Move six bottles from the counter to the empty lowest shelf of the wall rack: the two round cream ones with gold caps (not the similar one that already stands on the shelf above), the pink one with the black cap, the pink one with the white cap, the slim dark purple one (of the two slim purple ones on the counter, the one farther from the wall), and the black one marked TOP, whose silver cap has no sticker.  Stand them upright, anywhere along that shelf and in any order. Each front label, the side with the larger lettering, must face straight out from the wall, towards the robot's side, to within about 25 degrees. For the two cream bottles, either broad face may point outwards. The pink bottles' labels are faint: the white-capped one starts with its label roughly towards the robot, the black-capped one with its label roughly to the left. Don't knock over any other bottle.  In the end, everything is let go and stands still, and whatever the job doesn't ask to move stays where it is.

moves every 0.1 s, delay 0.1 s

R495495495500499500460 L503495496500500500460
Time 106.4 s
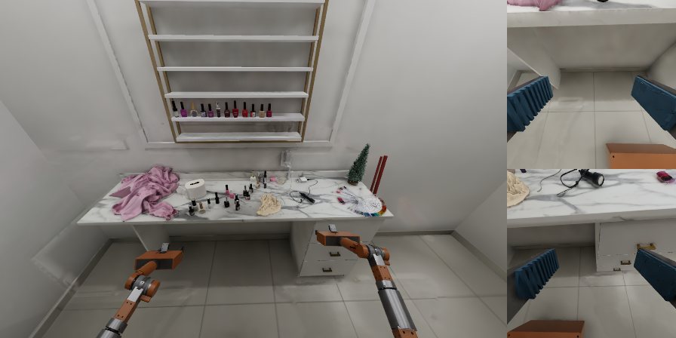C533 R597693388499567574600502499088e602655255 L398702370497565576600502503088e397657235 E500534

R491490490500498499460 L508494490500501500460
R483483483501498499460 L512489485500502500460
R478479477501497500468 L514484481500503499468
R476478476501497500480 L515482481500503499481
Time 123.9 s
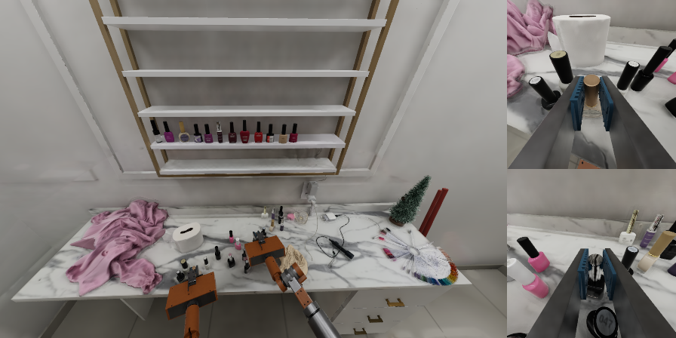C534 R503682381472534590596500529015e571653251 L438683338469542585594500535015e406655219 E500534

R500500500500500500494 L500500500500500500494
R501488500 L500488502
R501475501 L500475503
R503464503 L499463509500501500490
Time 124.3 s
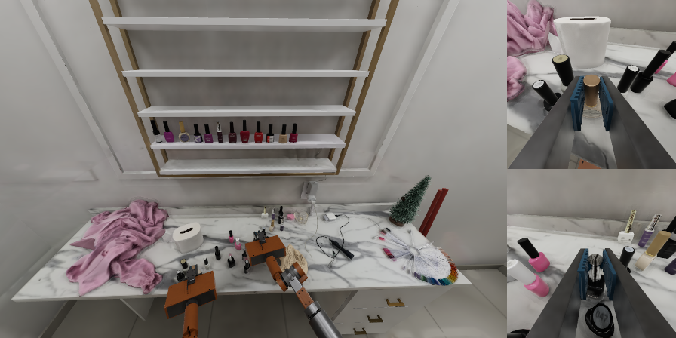C534 R504679381473535590596501529015e572653252 L437680339469542585594500535015e407655220 E500534

R505456505 L500457514
R506451508 L500452521501503499490
R509450510501501500490 L500452526500504499490
R510451511 L499452531501503500490
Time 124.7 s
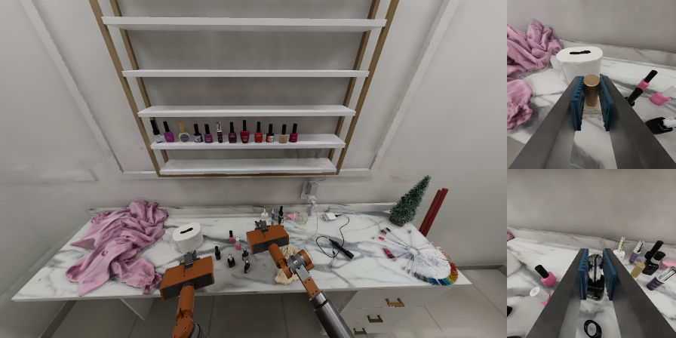C534 R506663383473535590596501529015e575653256 L437664344472543586595500532015e410656224 E500534

R510454511500501500490 L499453533501503500490
R511455512 L499454535501504500490
R512456513501501500490 L499455536501504500490
R512456513501502500490 L499456536501504500490
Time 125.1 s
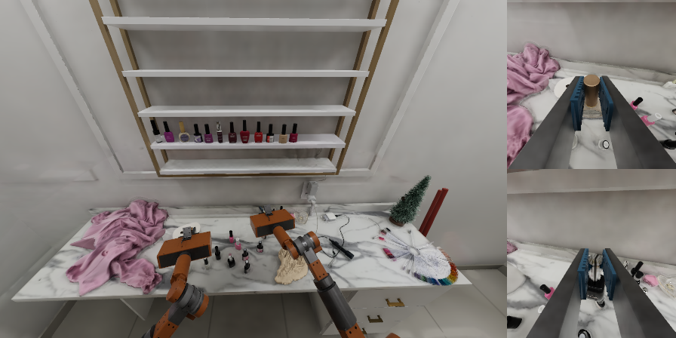C534 R511641388474535590596501527015e575650267 L436642360477543587597501525015e415656244 E500534

R511457513 L499456536501504499490
R511456513 L499454537501504500490
R512455513501502500490 L498453537501504500490
R511455512 L499452536501504500490
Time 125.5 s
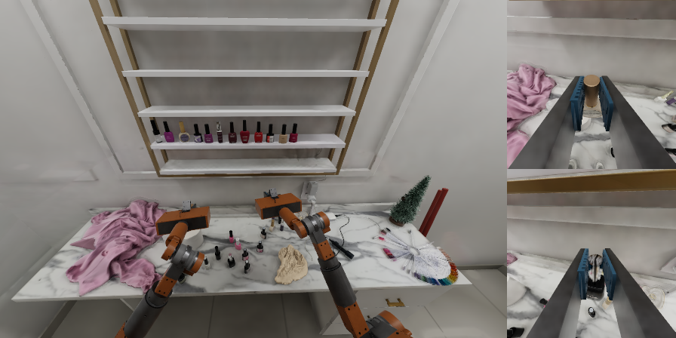C534 R516623393476535590597501525015e574645279 L436624375483543589598500519015e418650267 E500534

R510453512 L499453534501503500490
R510452511501501500490 L499450532501504500490
R509451510 L498449529501504500490
R507451508500501501490 L499449524501503500490
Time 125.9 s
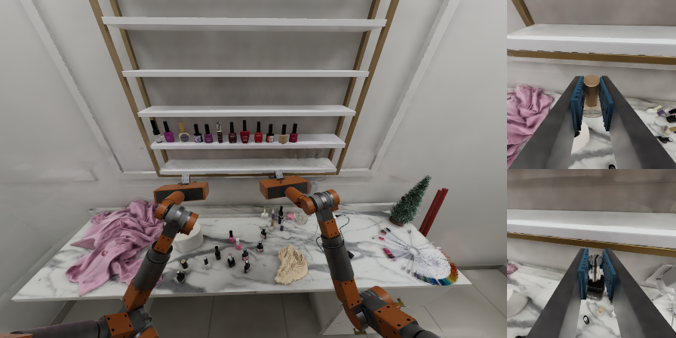C534 R521604398478535591597500523015e571637292 L435605389488543589599500513015e420639289 E500534

R506450507 L499450519501503500490
R503455505501501500490 L499455513501503500490
R502461503 L500461507
R500478501 L500478503
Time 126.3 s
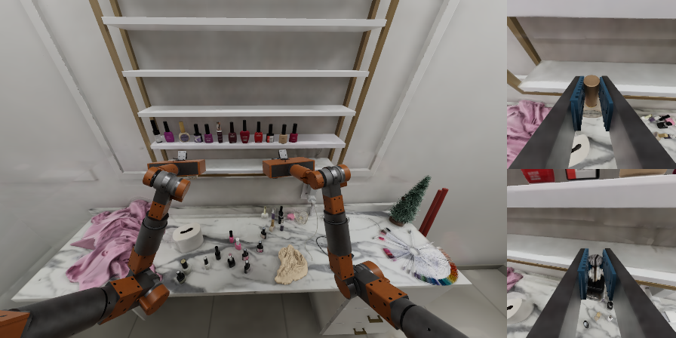C534 R523584401479535591597501522015e567626303 L435586396492543590600500509015e421626304 E500534

R500492501 L500492501
hold
hold
hold
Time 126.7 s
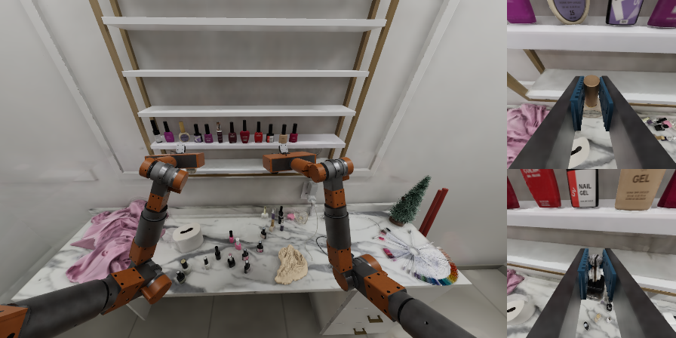C534 R523580401479534591598501522015e566623306 L435581396492542590600500509015e422622308 E500534

R500501505 L500501505
R500502511 L500502511
R500503513 L500503513
R500503513 L499503513
R500503512 L499502512
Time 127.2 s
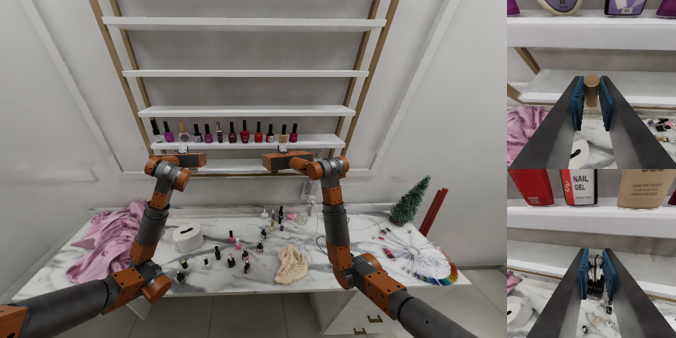C534 R523582405479534592598501522014e566623307 L435583401492543590600500508015e422622308 E500534

R500502513e494498500 L499502513
R500502513e493498499 L499502513
R499503512 L499502512
R499504511 L499503511
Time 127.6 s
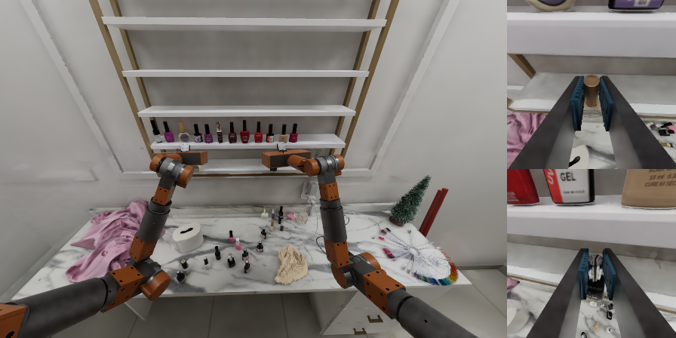C534 R523583411479534591597501522014e565622307 L435584406492543590600500508015e421621309 E500534

R500504511 L499504511
R500504508 L500504507
R500504504 L500504504
R500503502500500500520e495502497 L500502502500501499520
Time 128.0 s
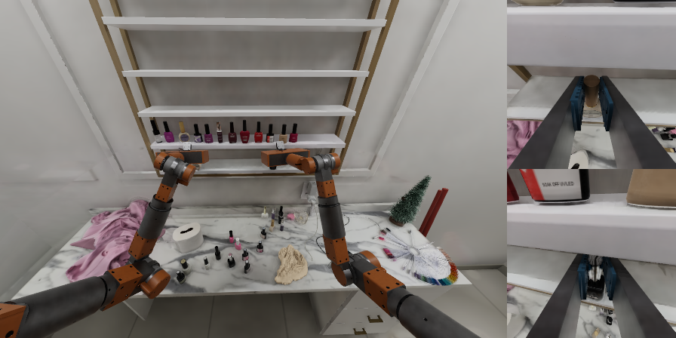C534 R522583415479534592598501522014e565621308 L435585410492542590600500508015e420621309 E500534

R500500501500500500520e495501497 L499501500500501499520
R499501500500500500513 L499500500500500500513
R500500500
hold
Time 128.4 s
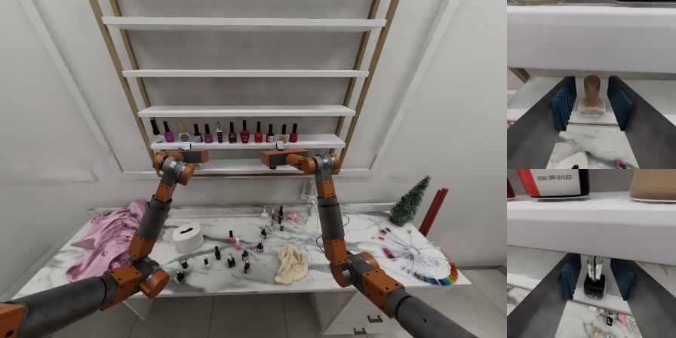C534 R522584415479534592597501522033e564621307 L435585410493542590600499508034e419621309 E500534

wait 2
R502500494 L500500494
R503501488 L501500488
R504494482 L502494482
R504487478 L502487478
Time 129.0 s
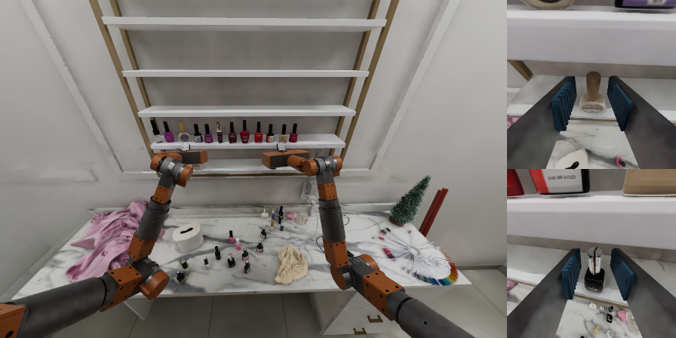C534 R523584412479534591597501522033e564622306 L434584407493542590600499508034e420621309 E500534

R505483475 L503483475
R505481473 L503481472
R503489485e492499498 L502489485
R500497497e494500497 L501497497
